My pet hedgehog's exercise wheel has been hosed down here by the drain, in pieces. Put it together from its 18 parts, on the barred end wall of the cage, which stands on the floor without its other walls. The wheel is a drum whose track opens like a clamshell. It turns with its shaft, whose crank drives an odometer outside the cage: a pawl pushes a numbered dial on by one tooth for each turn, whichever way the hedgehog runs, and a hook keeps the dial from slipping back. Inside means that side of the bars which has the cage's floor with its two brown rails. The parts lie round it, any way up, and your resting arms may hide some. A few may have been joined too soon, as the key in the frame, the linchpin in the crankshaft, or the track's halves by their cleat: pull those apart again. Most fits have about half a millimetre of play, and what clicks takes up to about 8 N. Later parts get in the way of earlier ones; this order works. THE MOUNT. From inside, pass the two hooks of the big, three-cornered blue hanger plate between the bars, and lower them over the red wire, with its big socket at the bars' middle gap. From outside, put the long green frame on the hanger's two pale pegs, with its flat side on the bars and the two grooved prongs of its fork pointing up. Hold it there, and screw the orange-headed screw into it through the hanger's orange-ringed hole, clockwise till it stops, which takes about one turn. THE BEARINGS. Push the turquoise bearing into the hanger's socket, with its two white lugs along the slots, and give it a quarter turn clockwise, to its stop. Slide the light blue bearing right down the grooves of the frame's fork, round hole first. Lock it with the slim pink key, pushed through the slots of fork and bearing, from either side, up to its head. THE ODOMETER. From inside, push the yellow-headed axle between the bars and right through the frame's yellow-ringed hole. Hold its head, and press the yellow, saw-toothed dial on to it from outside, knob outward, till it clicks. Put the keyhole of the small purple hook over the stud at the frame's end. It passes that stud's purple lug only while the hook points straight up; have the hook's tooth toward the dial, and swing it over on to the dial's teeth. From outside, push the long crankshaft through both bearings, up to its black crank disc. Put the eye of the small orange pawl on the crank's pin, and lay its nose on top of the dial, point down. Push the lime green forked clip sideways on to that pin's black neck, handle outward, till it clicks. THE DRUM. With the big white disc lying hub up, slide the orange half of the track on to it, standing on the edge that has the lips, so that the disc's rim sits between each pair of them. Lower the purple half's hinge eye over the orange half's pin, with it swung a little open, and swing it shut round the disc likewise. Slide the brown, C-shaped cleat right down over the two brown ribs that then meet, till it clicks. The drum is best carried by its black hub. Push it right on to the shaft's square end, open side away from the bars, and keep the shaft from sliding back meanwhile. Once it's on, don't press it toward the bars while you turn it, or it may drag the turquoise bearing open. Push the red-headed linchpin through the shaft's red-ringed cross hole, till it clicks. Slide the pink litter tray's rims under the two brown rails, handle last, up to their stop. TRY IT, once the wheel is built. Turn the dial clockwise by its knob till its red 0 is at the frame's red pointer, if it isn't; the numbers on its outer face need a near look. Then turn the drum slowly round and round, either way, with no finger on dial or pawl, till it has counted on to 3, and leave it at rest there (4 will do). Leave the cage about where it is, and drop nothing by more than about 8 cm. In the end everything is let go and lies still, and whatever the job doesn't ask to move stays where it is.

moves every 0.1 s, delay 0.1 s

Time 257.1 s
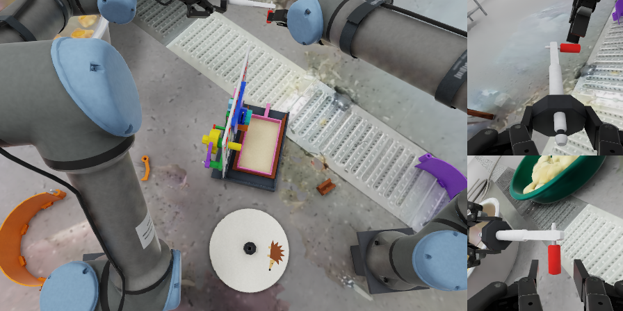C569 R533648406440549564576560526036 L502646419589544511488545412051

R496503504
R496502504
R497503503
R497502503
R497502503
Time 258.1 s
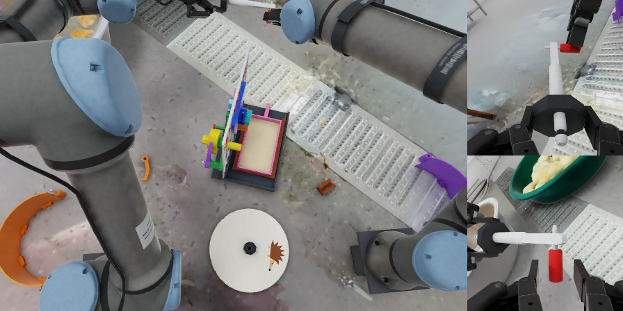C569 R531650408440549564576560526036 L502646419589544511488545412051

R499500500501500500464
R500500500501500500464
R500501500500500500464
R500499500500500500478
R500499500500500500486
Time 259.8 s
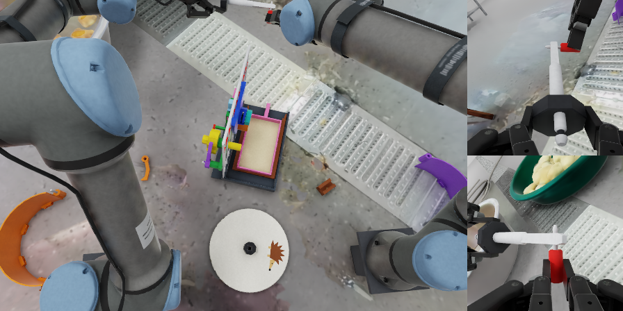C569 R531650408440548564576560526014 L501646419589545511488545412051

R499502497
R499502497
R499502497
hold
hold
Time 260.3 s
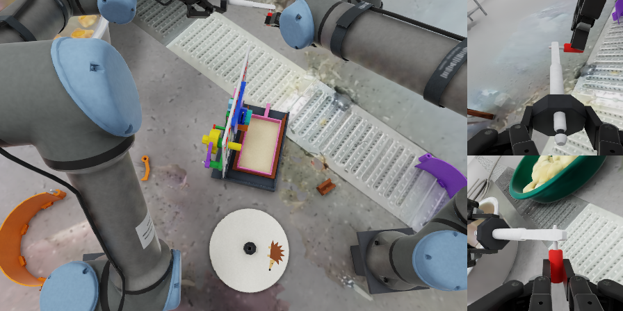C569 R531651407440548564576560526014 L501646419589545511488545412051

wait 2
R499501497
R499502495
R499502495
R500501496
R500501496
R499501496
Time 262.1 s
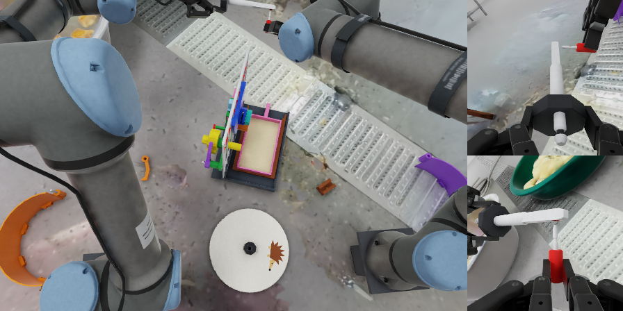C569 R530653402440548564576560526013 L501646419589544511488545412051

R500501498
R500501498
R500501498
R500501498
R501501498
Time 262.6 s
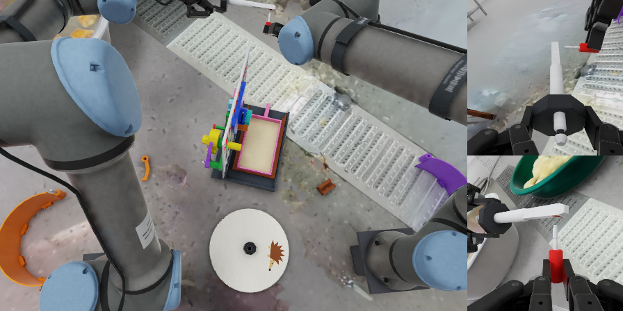C569 R530653401440548564576560526013 L501646419589544511488545412051

hold
hold
hold
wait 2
R511515499498501498490
R541553495493505492490
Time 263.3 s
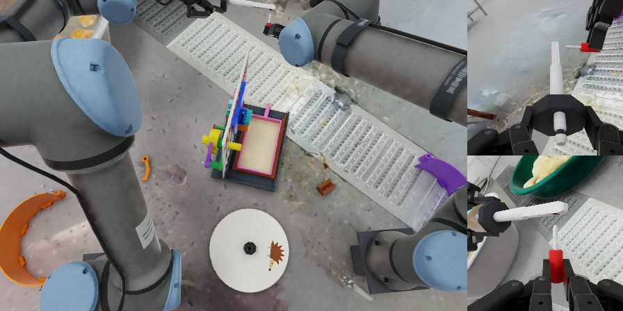C569 R531654401440549564576560526013 L501646419589544511488545412051

R585604483486511484490
R571585484489509487490
R596601466485511483490
R622614441480513479490
R611603445481512481490
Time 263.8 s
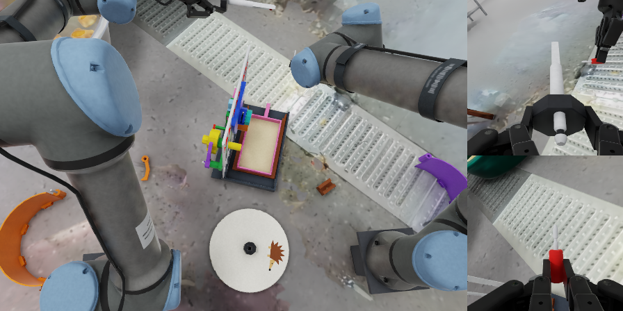C569 R570698389466574558591542501013 L501646419589544511488545412051

R612590426480512481490
R617579404478512480490
R606571411480511482490
R585547414483508486490
R570532421485507489490
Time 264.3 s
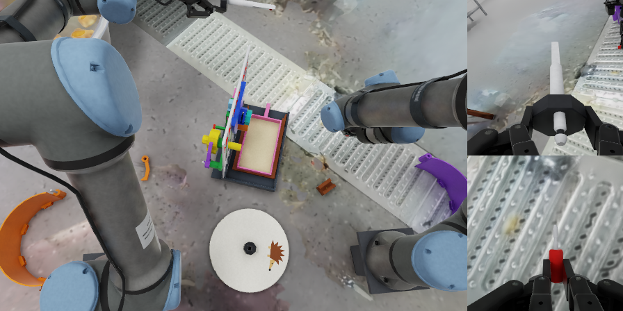C569 R615729357496592538597514478013 L501646419589544511488545412051

R572531415484507488490
R531512462493503494490
R507503490
R500501500
hold
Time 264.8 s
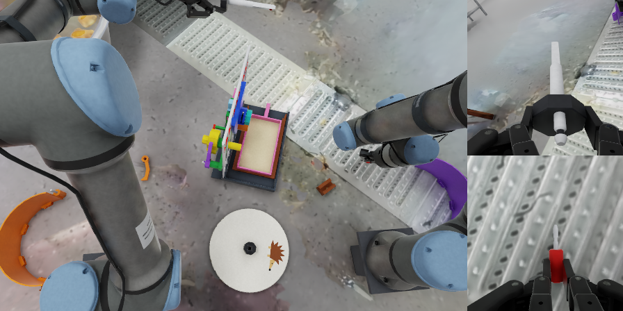C569 R633737336508596525596500471013 L501646419589544511488545412051

hold
R501503499
R501504499
R500505499
R500505499
R500504500
R500503500
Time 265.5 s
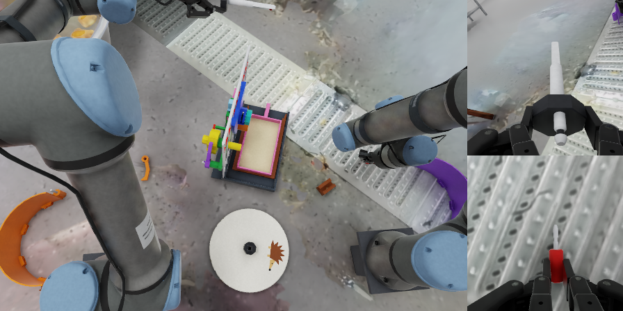C569 R633739335508596525596500471013 L501646419589544511488545412051

R500503500
R500504500
R500504500
R500503500
R500503500
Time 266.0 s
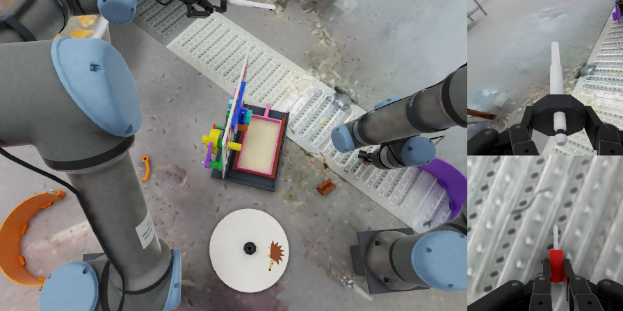C569 R633740335508597525596500471013 L501646419589544511488545412051

R500503500
R500503500
R500503500
R500503500
R500502500
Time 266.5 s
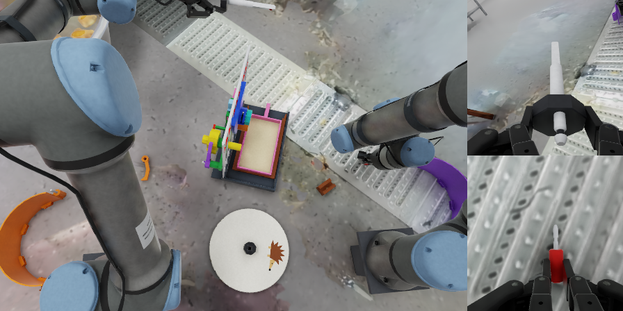C569 R633741335508597525596500471013 L501646419589544511488545412051

R500502500
R500503501
R500503500
R500502501
hold
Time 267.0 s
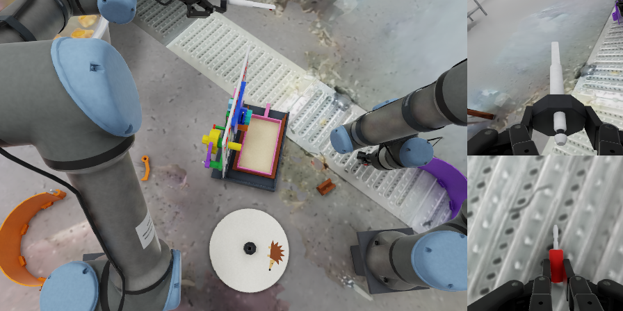C569 R633742335508596525596500471013 L501646419589544511488545412051

hold
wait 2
R500501500500500500515
R500501500500500500515
R500501500500500500515
R500501500500500500509
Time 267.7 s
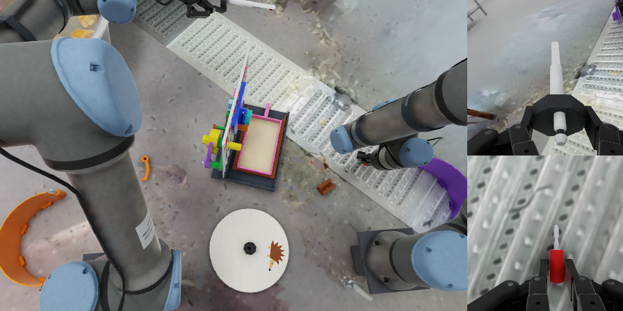C569 R633742335508596525596500471028 L501646419589544511488545412051

hold
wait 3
R498484497
R496456490
R495444486
R497463491
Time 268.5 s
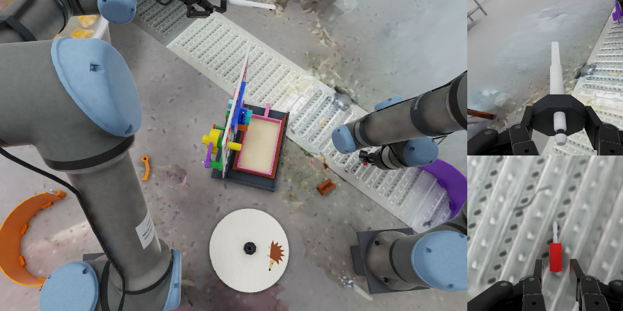C569 R632731333508597525596500471028 L501646419589544511488545412051

R499489497
hold
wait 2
L498504500501501503490
L490515499505505511490
L479527496509510520490
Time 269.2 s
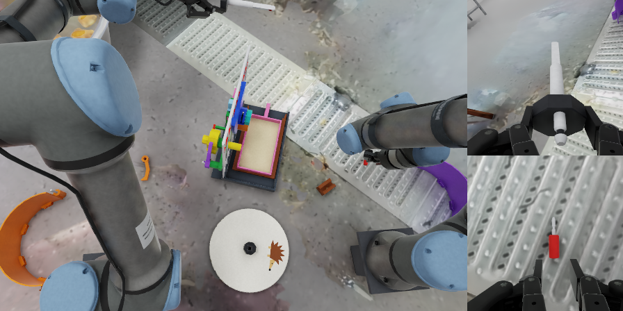C569 R631728332508596525596500471028 L500648419587548510485546412051

L468534492511516527490
L462532488511519528490
L463524487509520525490
L473515490506515517490
L487506495502507508490
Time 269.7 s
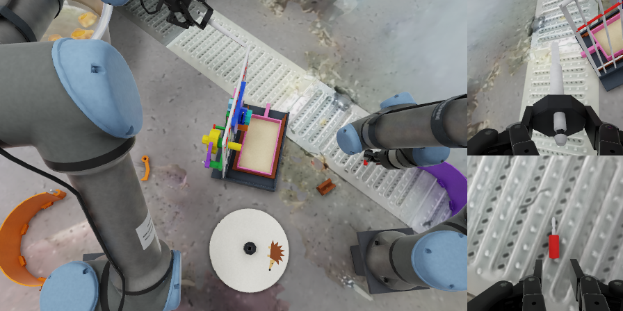C569 R632728332508596525596500471028 L485661414564577499446544429051

L497502499
hold
hold
hold
L500513494499503502490
L497545478494509506490
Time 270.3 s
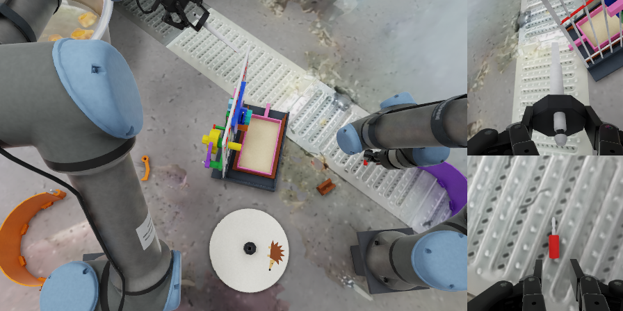C569 R632728332508596525596500471028 L484661414563578498444543430051

L492589451488519512490
L486622422482529516490
L489586440487522511490
L484585426484527511490
L476585409480533510490
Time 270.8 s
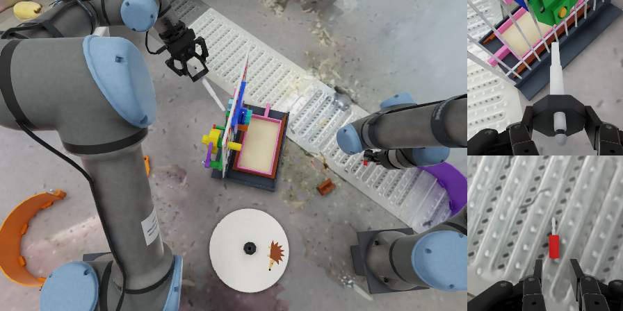C569 R632728332508596525596500471028 L480698390543584466418519445051

L479576418482530508490
L475560421481530505490
L472548423480530502490
L466552408476536502490
L476529441484523500490
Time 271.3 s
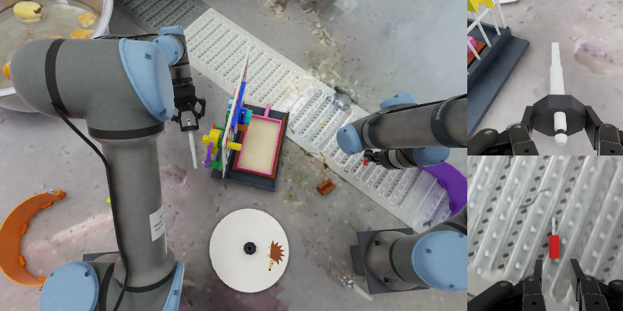C569 R632728332508596525596500471028 L468730349506567426400501493051

L489513473492511500490
L497503493497502500490
hold
hold
hold
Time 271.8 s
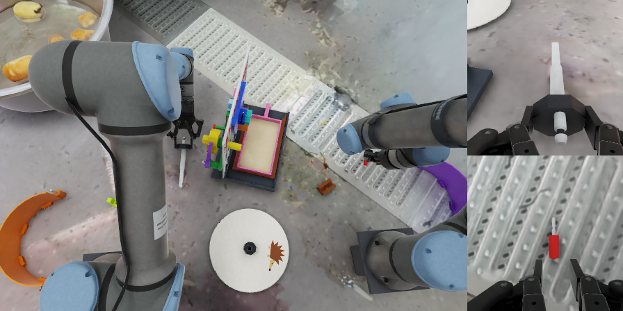C569 R632728332508596525596500471028 L465732342499561421400501502051

hold
L500503501
L500504501
L500505500
L500504500
L500505500
L500504500
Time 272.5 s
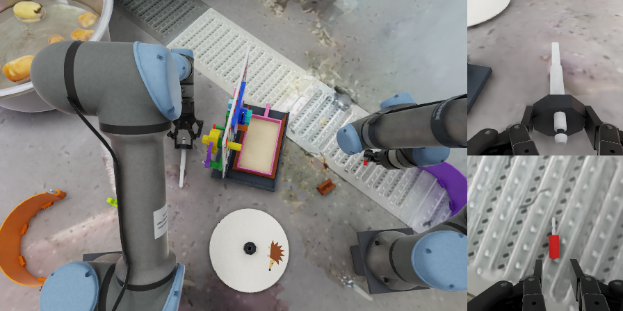C569 R632728332508596525596500471028 L465734342499561421400501502051

L500504500
L500503500
L500503500
L500503500
L500502500
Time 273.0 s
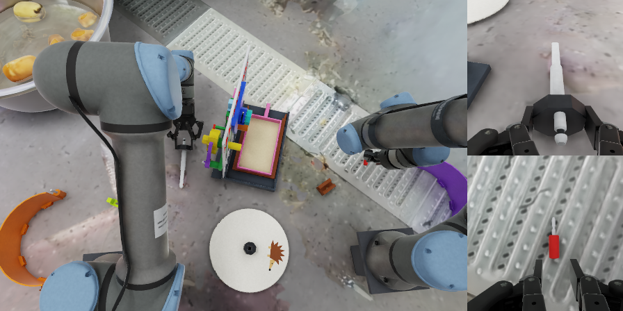C569 R632728332508596525596500471028 L465736342499561421400501502051

L500502500
L500502500
L500503500
L500503500
L500502500
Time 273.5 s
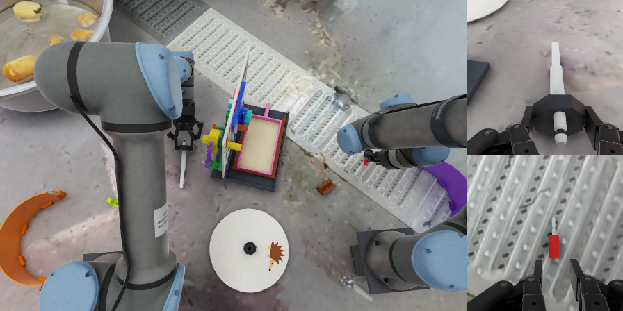C569 R632728332508596525596500471028 L465737342499561421400501502051

L500502500
L500503500
L500503500
hold
hold
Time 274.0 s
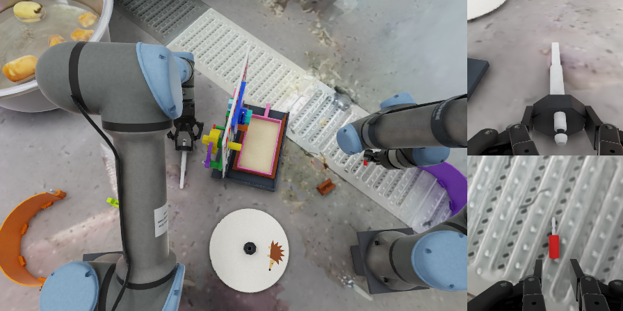C569 R632728332508596525596500471028 L465738342499561421400501502051

hold
hold
L500500500500500500515
L500500500500500500515
L500500500500500500515
L500500500500500500510
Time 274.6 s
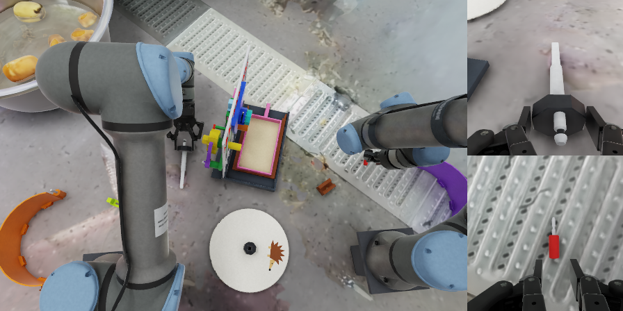C569 R632728332508596525596500471028 L465738342499561421400501502065

hold
hold
L500493511
L501479530501502501500
L502472538502502501500
L502481525
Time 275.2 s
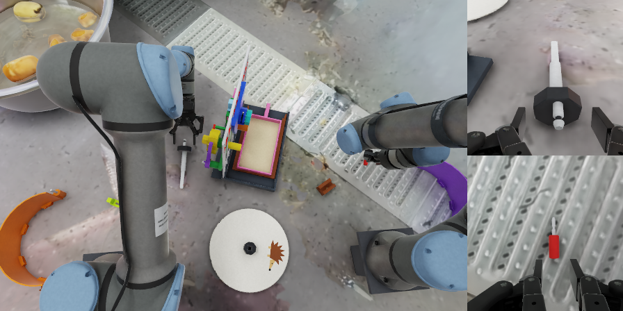C569 R632728332508596525596500471028 L465732350497562422400500504065

L501494507
hold
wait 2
L500503495500501500507
L500507490500501500507
L499506490500500500507
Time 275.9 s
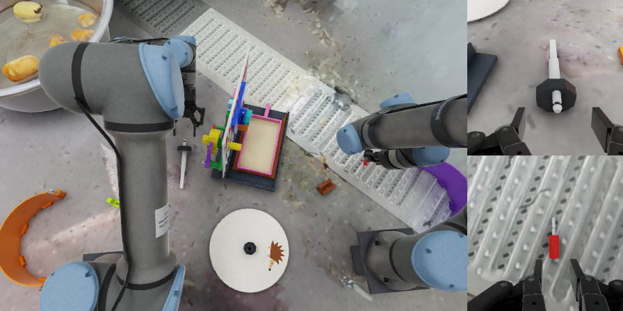C569 R632728332508596525596500471028 L466732351496562422400500505072

L499506491
L499506490
L499506491
L499504492
L499505494
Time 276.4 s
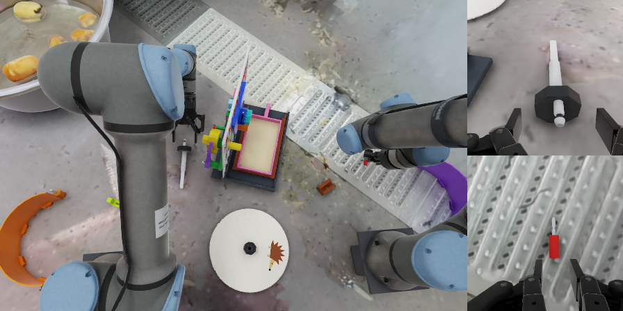C569 R632728332508596525596500471028 L466734347496562422400500504072

L499506491
L499507492
L499507491
L499506492
L499504493
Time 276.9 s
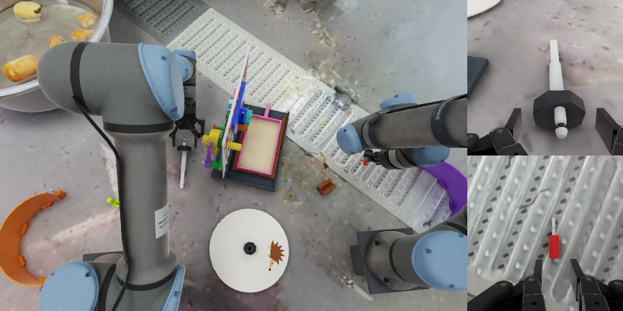C569 R632728332508596525596500471028 L465738343496562422400500504072

L499502497
hold
L500499501500500500460
L500499500500500500460
L500499500500500500460
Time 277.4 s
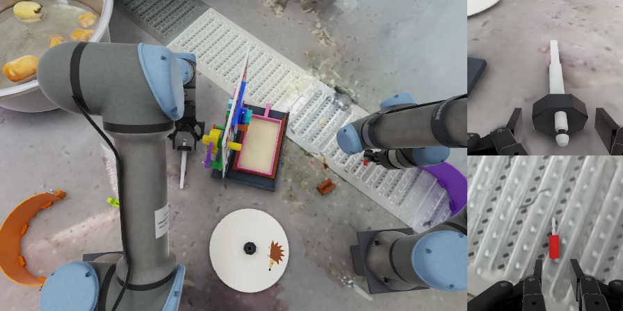C569 R632728332508596525596500471028 L465738342497562422400500504056

L499500500500500500460
L500500500500500500460
L500500500500500500460
L500500500500500500460
hold
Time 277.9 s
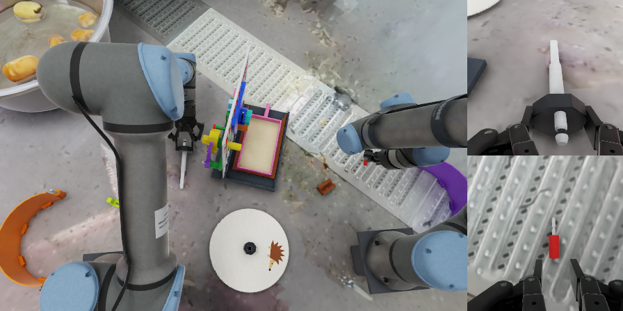C569 R632728332508596525596500471028 L465738342497562422400500504051

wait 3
L500495500
L500490500
L500486500
L500486500
L500486500
L500485500
L500490499
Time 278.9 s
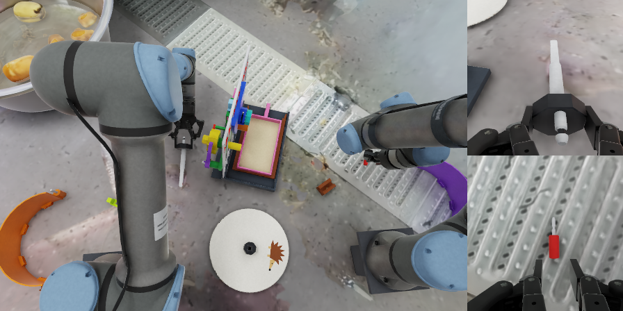C569 R632728332508596525596500471028 L465732342497562422400500504051

L500496499
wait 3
L500499502500498501490
L501495508500492503490
L502489517500484506490
L502483526500476508490
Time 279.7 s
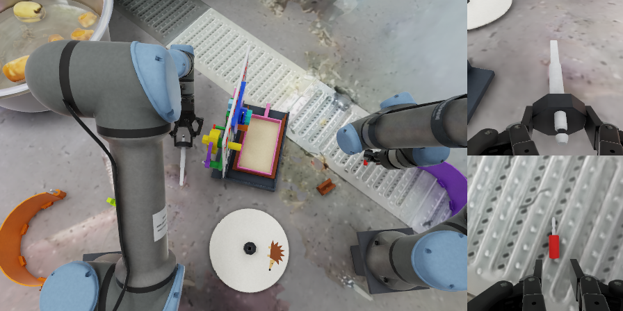C569 R632728332508596525596500471028 L466729344501562422400496496051

L501477534500469510490
L499472539499465512490
L498467544497462513490
L496466546495462512490
L493465546494462511490
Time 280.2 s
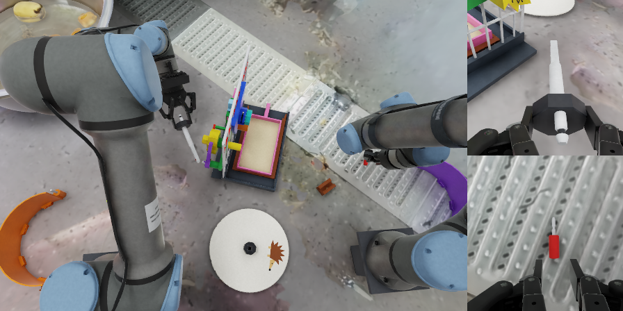C569 R632728332508596525596500471028 L465717361530563428418478447051

L491466542493465510490
L491468536493470508490
L492475529494477505490
L494483519496486503490
L497492509498494501490
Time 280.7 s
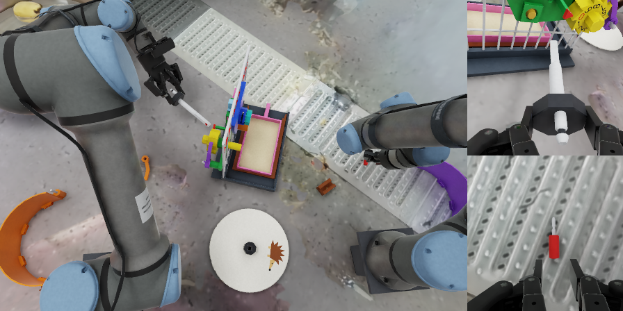C569 R632728332508596525596500471028 L461704376552561440451464421050

L500497502
L500500501
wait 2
L503494490494492500490
L511480472479476499490
L518465457464461499490
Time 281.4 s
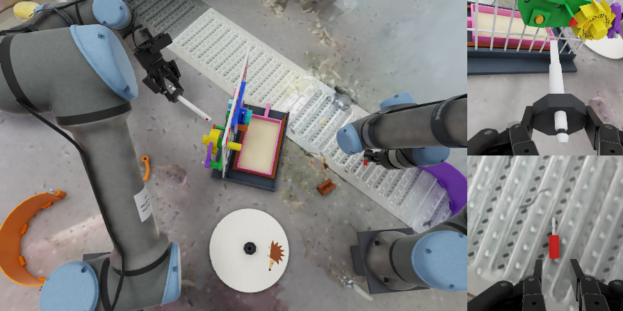C569 R632728332508596525596500471028 L463702373559555441459457419050

L517465464465464499490
L510480482480480500490
L503494496495495500490
hold
hold
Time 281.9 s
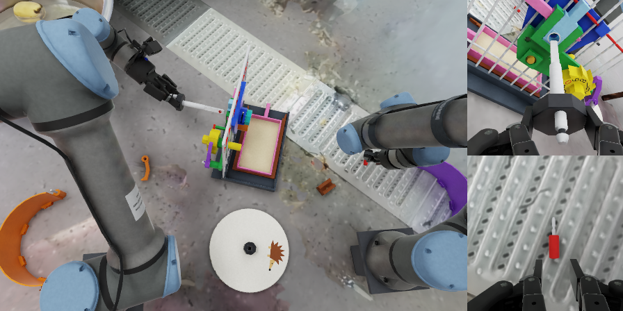C569 R632728332508596525596500471028 L467693364577537448483434427050

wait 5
L504500499
L508500498
L508500498
L506500499
L503500499
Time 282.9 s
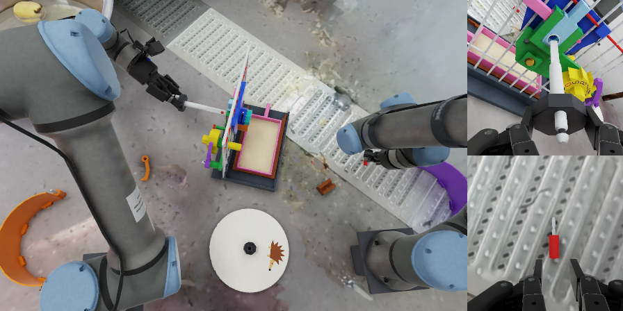C569 R632728332508596525596500471028 L469693364577538448483434427050

L504500499
L503500499
L504500500
L503500500
L504500500
